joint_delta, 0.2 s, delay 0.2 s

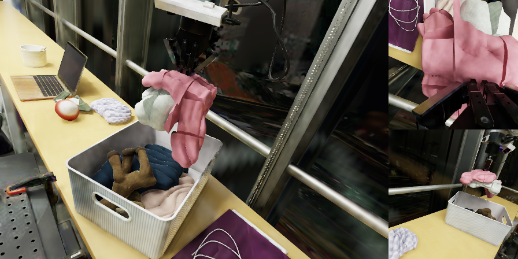R joints -2 17 5 -90 -1 107 -30, 648 26 369, -1 1 -100, -53 85 2, 12. Camera 302 -410 540, 61 63 -48, 78 -59 22

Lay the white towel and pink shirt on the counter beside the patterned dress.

R549498515496488504597488
